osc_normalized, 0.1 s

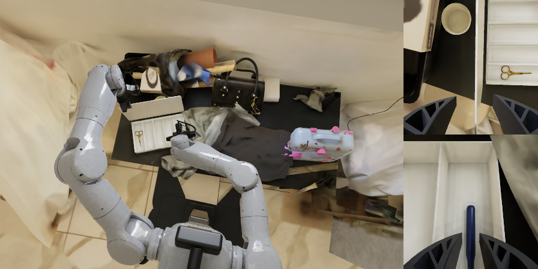R 463 189 24, 47 18 -86, 37 -93 0, 18. L 508 423 259, 7 3 -100, -92 -38 -7, 48. Camera 191 17 1248, 23 5 -97, 20 -98 0

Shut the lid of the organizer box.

[-0.009, -0.004, 0.079, 0.000, -0.003, 0.001, 0.59, 0.001, -0.002, 0.002, 0.000, 0.000, 0.000, -0.09]
